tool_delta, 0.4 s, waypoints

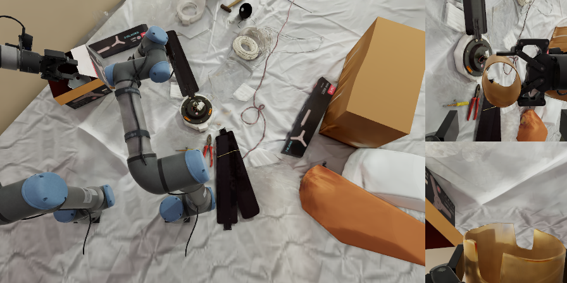R -392 895 558, -62 77 -17, 27 0 -96, 78. L -540 756 530, 74 64 20, 62 -76 16, 87. Camera 1318, 0 95 30, 100 0 0

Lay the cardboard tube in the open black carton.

R337484505500501500459 L500500500500500500499
